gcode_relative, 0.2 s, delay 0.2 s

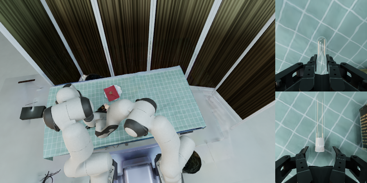R 346 323 29, 21 15 -97, 58 -82 0, 50. L 475 415 39, -17 -12 -98, 57 -82 -1, 19. Camera -114 -23 1216, 54 -3 -84, -9 -100 -1

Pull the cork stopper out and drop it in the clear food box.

T1 G91 G1 X-3.1 Y-0.9 Z-0.2 A0.0 B0.0 C0.0 S49.8
T2 G91 G1 X0.3 Y0.0 Z0.2 A0.0 B0.0 C0.0 S0.0
